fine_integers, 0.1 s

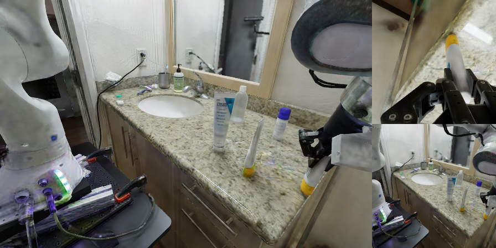R 397 -527 94, 38 16 -91, -37 93 1, 24. Camera -22 -512 330, 66 60 -44, 68 -73 2
39709,-52690,9449,-5139,26734,1260,2385

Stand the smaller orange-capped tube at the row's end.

40386,-52245,11184,-4965,26639,1200,44
